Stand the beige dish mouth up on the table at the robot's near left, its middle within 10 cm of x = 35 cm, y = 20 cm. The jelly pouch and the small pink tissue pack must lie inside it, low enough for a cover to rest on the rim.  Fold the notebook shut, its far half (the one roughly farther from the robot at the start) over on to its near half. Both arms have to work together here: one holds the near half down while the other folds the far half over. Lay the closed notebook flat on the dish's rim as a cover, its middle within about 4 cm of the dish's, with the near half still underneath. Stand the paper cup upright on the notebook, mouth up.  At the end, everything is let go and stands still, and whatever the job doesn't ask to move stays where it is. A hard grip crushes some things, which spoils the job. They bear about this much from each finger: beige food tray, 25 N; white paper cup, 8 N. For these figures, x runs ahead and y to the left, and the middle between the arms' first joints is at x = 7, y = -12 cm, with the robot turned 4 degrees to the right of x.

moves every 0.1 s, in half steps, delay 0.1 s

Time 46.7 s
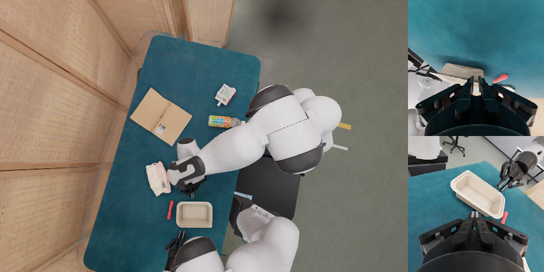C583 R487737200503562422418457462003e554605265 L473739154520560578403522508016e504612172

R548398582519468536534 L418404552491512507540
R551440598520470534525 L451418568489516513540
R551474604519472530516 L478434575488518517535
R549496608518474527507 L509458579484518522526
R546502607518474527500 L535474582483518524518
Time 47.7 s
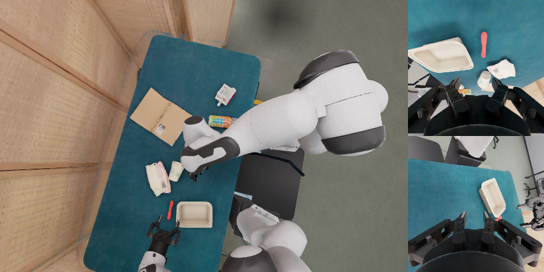C583 R497723227502575433457441432038e576591275 L464723179521574564404502529072e530593172

R539496600518472527500 L575492583491522526500
R540496598517472525500 L572492584491522526500
R540496598517472525500 L570492586491522526500
R540496598517472525500 L567494587489522526500
R540496598519472526500 L566494584489522526500
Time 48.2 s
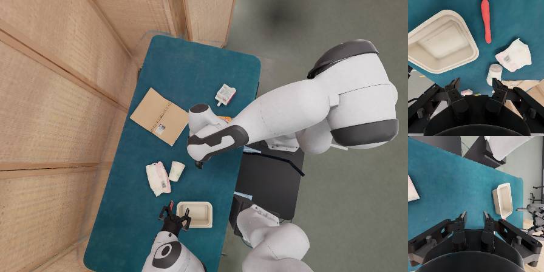C583 R501724242501580440478441422038e582588279 L475724194519581555411490544072e546587160

R540496598519470524500 L566496584487524525500
R540496598519470524500 L565498582487526525500
R539496596517470523500 L564498579487526525500
R539496596517470523500 L562500578487526525500
R541496597517468523500 L560500578485526525500
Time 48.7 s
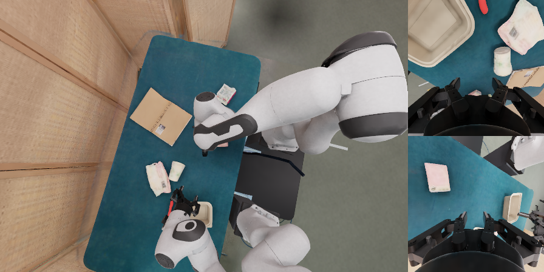C583 R505724258500584447501447416038e587587282 L487724209516587546422483560072e555586154

R541496597518468521500 L559500575485526525500
R539496596518468521500 L559500575483526524500
R539496596518468521500 L558502577486526523500
R538498593518470521500 L556502577486526523500
R539498594519468519500 L556502577485526520500
